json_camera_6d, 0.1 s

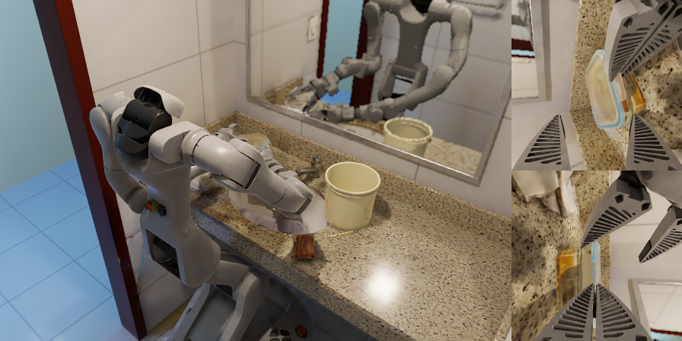R -13 -94 1913, -33 -40 86, -5 -90 -44, 1. L -89 -133 1911, 20 -10 97, -10 99 13, 119. Camera 1087, 0 -83 -56
{"right": {"position": [-0.013, -0.094, 1.913], "rotation": [-0.943, 0.186, -0.277, -0.048, -0.898, -0.438], "gripper": 0.001}, "left": {"position": [-0.089, -0.133, 1.911], "rotation": [0.974, 0.127, -0.189, -0.104, 0.986, 0.127], "gripper": 0.119}}

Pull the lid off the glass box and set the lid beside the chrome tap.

{"right": {"position": [-0.013, -0.102, 1.910], "rotation": [-0.944, 0.183, -0.276, -0.042, -0.893, -0.447], "gripper": 0.000}, "left": {"position": [-0.090, -0.130, 1.912], "rotation": [0.974, 0.124, -0.188, -0.103, 0.988, 0.118], "gripper": 0.119}}
